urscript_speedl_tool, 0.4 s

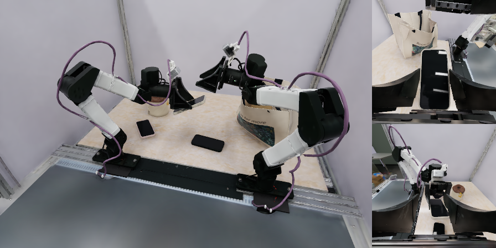R 58 321 758, -96 -16 24, 24 1 97, 73. L 20 441 793, 99 3 -17, -17 -10 -98, 75. Camera 668, 0 57 82, 100 0 0

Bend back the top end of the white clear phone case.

speedl(in_tool([0.000, 0.000, 0.000, 0.00, 0.00, 0.00]), a=5) # right
rq_move(44) # right
speedl(in_tool([0.032, 0.026, 0.000, -0.04, 0.02, 0.01]), a=5) # left
rq_move(78) # left
